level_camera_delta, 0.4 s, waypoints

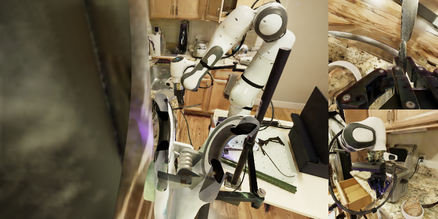R 110 622 923, 11 99 12, 17 10 -98, 15. Camera 759, 0 57 82, 100 0 0

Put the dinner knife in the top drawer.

R489584341500441499485
